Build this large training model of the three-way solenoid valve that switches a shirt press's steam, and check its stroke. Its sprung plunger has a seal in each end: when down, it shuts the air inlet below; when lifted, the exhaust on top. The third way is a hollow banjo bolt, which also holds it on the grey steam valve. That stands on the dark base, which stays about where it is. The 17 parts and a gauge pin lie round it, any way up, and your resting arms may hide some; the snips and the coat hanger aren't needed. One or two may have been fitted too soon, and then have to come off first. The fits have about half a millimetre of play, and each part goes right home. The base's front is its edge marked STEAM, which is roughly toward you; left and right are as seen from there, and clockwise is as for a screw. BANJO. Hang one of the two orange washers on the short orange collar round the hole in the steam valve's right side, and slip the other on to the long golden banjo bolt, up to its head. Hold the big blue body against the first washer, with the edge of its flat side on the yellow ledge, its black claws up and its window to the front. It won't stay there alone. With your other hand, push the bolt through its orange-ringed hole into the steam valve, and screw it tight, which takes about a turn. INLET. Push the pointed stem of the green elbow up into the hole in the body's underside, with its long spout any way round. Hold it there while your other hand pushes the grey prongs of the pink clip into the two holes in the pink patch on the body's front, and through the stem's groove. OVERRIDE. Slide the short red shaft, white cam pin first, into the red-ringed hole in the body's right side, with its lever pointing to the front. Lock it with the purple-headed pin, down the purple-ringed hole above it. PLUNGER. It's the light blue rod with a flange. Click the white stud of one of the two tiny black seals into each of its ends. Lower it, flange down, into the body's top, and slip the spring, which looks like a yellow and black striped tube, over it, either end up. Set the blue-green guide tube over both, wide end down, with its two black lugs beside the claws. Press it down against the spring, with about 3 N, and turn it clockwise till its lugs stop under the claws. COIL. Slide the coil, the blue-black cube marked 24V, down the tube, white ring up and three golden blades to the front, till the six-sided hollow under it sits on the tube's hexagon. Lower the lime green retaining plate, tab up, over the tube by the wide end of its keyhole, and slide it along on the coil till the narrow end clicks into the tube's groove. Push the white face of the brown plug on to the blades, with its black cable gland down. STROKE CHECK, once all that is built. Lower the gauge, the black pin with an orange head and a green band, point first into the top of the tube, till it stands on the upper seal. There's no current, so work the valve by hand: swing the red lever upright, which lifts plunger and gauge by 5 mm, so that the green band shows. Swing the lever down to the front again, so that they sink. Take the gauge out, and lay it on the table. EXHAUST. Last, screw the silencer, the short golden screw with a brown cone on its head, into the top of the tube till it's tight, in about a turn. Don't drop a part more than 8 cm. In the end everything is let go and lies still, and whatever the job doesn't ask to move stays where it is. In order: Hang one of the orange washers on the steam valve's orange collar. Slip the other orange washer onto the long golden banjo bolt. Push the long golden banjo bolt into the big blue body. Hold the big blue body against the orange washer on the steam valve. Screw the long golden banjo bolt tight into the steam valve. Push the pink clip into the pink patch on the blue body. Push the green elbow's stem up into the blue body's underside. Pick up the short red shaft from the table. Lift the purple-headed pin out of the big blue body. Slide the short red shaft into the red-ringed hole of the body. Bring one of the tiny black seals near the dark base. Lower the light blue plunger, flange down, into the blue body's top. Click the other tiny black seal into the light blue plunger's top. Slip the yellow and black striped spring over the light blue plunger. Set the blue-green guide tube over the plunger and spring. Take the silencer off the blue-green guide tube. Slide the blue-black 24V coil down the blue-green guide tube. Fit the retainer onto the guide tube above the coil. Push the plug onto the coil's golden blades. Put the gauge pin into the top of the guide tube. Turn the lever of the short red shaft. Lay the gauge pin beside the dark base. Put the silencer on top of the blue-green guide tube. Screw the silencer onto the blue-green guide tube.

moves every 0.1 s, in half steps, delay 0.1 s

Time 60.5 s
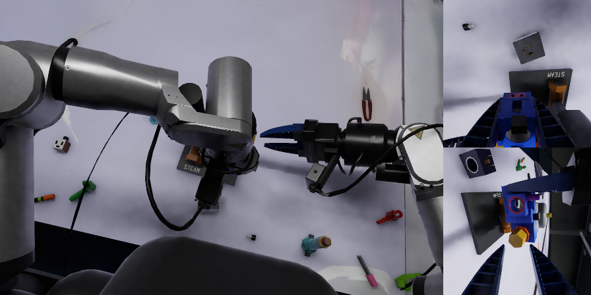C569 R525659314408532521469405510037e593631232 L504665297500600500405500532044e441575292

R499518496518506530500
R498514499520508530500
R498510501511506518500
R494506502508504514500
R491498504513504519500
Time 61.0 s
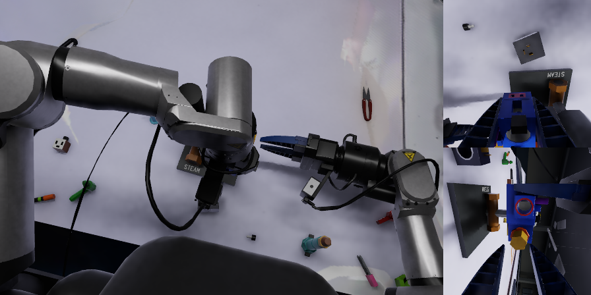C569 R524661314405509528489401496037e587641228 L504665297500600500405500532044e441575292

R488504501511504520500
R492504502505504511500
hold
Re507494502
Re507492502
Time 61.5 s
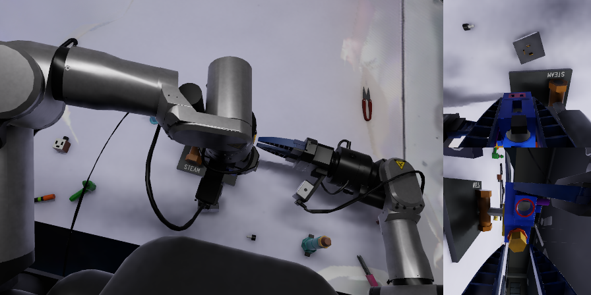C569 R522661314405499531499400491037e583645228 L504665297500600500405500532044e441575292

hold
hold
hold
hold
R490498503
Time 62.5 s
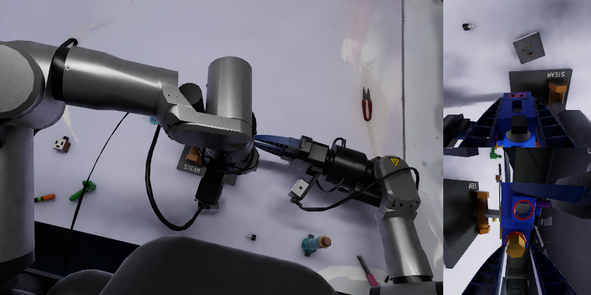C569 R519662315405499530498400492037e583644228 L504665297500600500405500532044e441575292

R490500503498500501500
R492500502
R490502503
R492502500500498500463
R496502499500500500463e507494502
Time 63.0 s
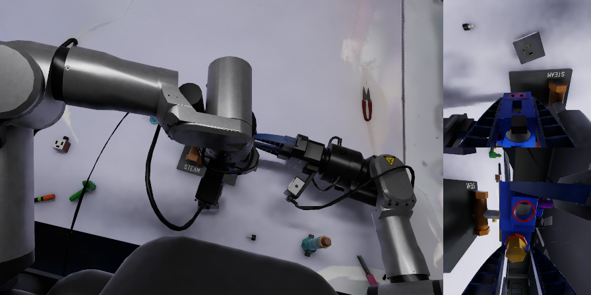C569 R517661316405499530498400492029e582644229 L504665297500600500405500532044e441575292

R498502499500500500471e508494500
R498502499500498500472
R498500501500498500472
R498500499
hold
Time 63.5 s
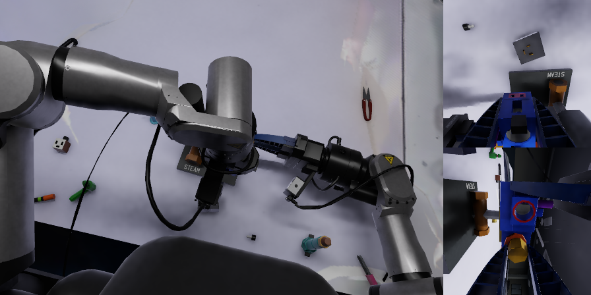C569 R517662316405499530498400492029e583643229 L504665297500600500405500532044e441575292

hold
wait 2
R498500499458500513490
R499500498416500526490
R501500498408498528490
R501500498408498528490
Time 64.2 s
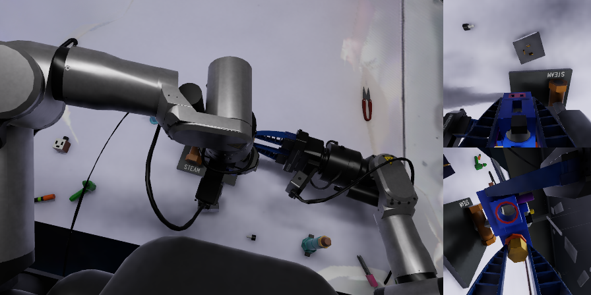C569 R517662315405499531514410541029e585642230 L504665297500600500405500532044e441575292

R498500501406498529490
R494500502408498528490
R492498502408498528490e501490512
R494498502406498529490e499492513
R496498501409500530490
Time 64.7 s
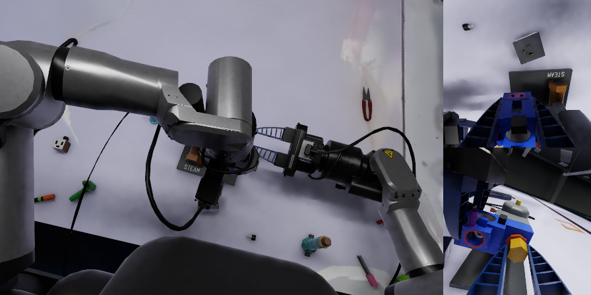C569 R517662316405500530530484594029e588637232 L504665297500600500405500532044e441575292

R499498498409500530490
R504498499409498530490
R504498499408498528490
R502498499406498529490
R502498499406498529490
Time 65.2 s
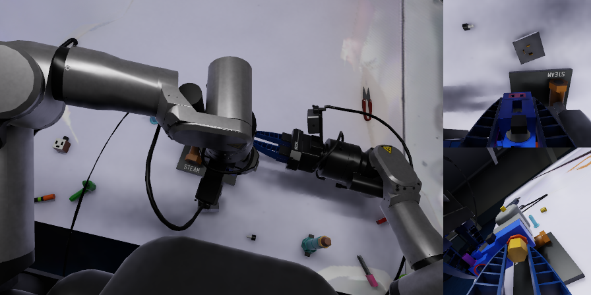C569 R516662316405500530521571567029e588634236 L504665297500600500405500532044e441575292

R498500501408498528490
R496500501408498528490e494498510
R494498502408498528490e494502508
R496498501409500530490
R498498501407500531490
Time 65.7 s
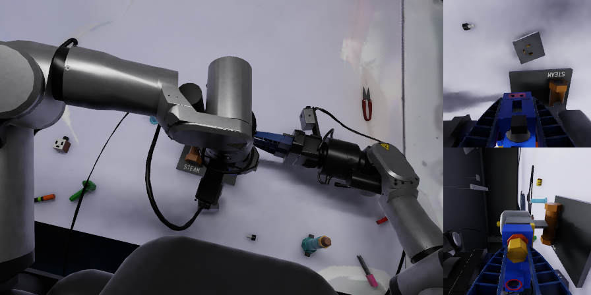C569 R516662316405500530495599484029e588633239 L504665297500600500405500532044e441575292

R500498500409500530490
R502498499408498528490
R502498499406498529490
R504498499450500515490
R500500500492500502490
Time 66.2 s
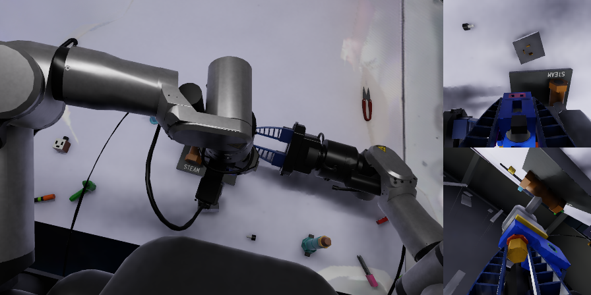C569 R515662316405500530475556421029e588631240 L504665297500600500405500532044e441575292

R497500503
R495500503
R500500500
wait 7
L498500501
L499500502500498500490
R500500500500500500514
R500500500500500500508
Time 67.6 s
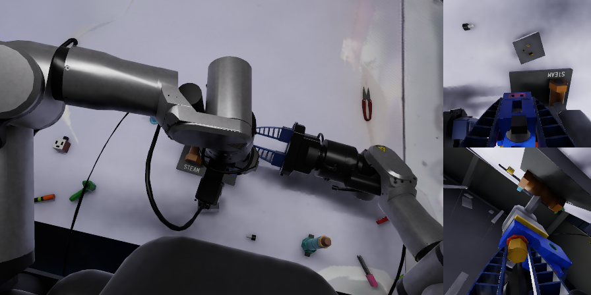C569 R515662316404500530475556421030e588631240 L504665297500600500405500532044e441575292

R500500500500500500506
hold
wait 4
R501500502542500487500
R501500502584500474500
R500498500592500472500
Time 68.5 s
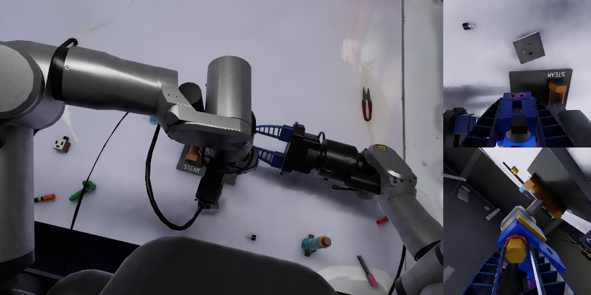C569 R515662316404500529483581444037e588631240 L504665297500600500405500532044e441575292

R500498500592502472500
R500496500594500473500
R500496500592500474500
R501498502592500474500
R498498501594500471500
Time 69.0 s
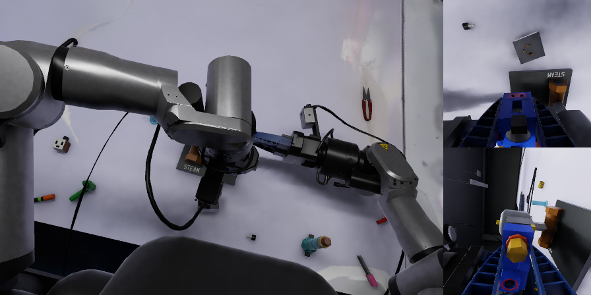C569 R515662316404500529509595530037e587634238 L504665297500600500405500532044e441575292

R498496499594500471500e492524479
R499496498592500474500e490528478
R501492502593502476500 Le503490497
R500496500594502473500 Le503490497
R500498500594500471500
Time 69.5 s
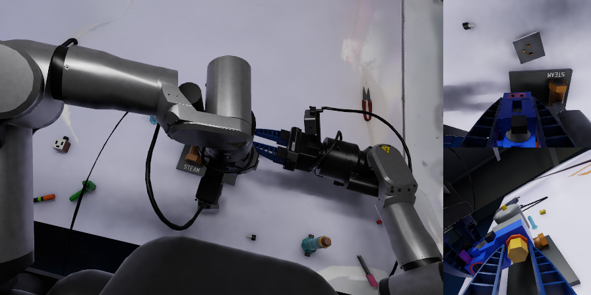C569 R515662316405500530529529591037e585639234 L504665298500600500405500531044e441575292

R500498500592500472500
R499496498592500474500
R499498498592500474500
R499498498594500471500
R500496500594500471500
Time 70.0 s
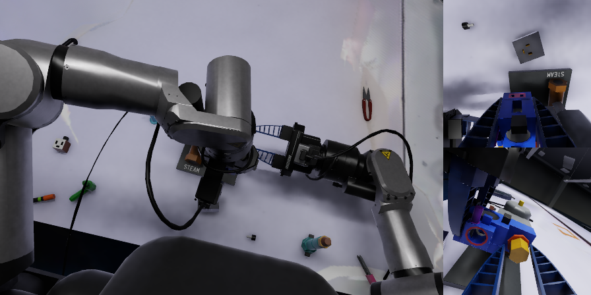C569 R515662316404500530523439576037e583643231 L504665298500600500405500532044e442574292

R500496500592500474500
R500498500592500474500
R500500500592502472500
R500500500592502472500
R499498498552500486463
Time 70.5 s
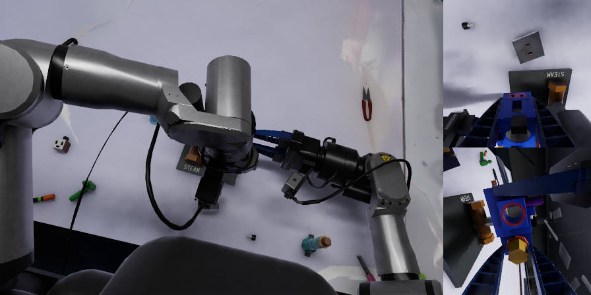C569 R515662316404500530499400497037e579647229 L504665298500600500405500532044e442574292

R502500499510500499463
R502500499500500500472
R500500500500500500472
R500500500500500500472
hold
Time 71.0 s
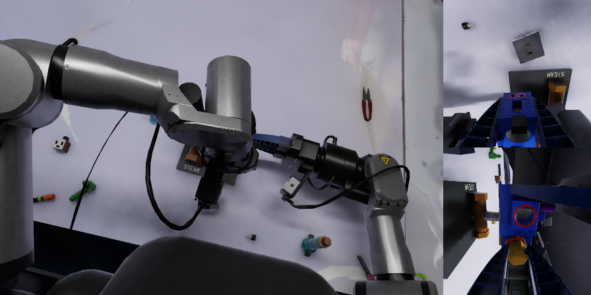C569 R515662316404499530498400492029e578647229 L504665297500600500405500532044e442574292

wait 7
R500500500460500513490
R500500500422500525490
R500500500415500524490
R500500500415498524490
R500502500415498524490
R500502500413500525490
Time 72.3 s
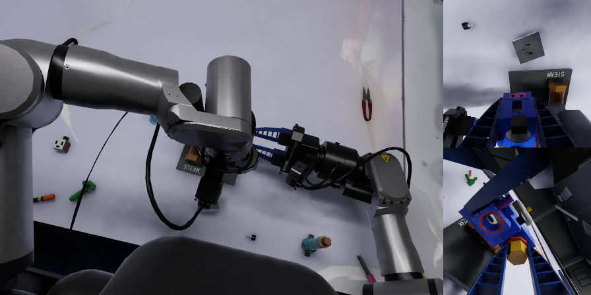C569 R515661316405499530521428566029e581645230 L504665297500600500405500532044e442574292

R500502500414500527490
R500504500414498527490
R500504500413498525490
R499504498413498525490
R499504498413498525490
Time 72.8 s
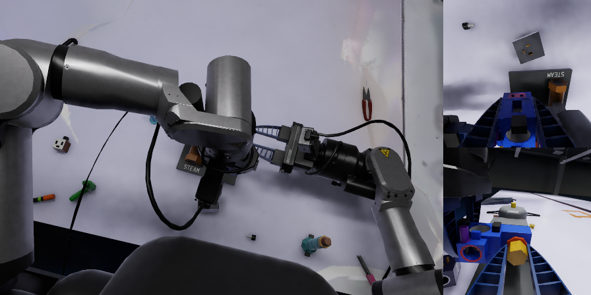C569 R515661317405499530530507595028e584641233 L504665297500600500405500532044e442574292

R499504496413498525490
R499504496433498520490
R499504496452498515490
R499504496456498514490
R498504494454498512490
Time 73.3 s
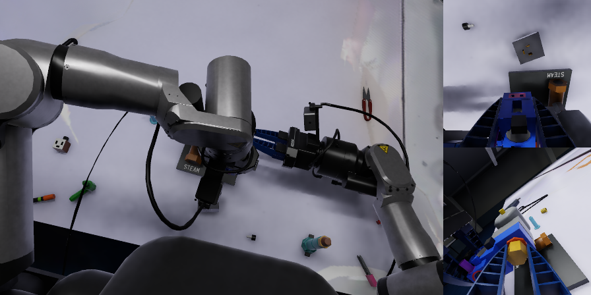C569 R514661317405499531523565572028e585638235 L504665297500600500405500532044e442574292

R498504494454498512490
R500504494456498514490
R500502494454498514490
R500502494454496514490
R498502494456496514490
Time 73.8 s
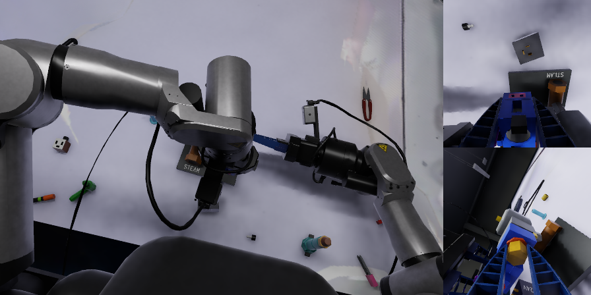C569 R514662317405500531512592537028e586636237 L504665297500600499405500532044e442574292

R498502494454498514490
R498502494454498514490
R498500492456498514490
R496500493456496514490
R496500493454496514490e496502501
